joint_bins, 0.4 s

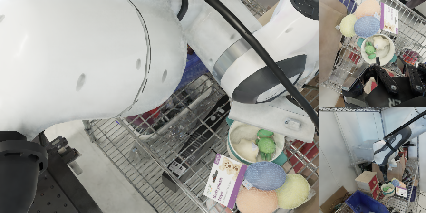R joints -10 40 2 -91 -2 130 -41, 694 -96 154, 0 0 -100, -56 83 0, 48. Camera 328 -250 885, 27 36 -89, 79 -61 0

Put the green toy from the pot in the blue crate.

129 133 126 117 117 161 108 95
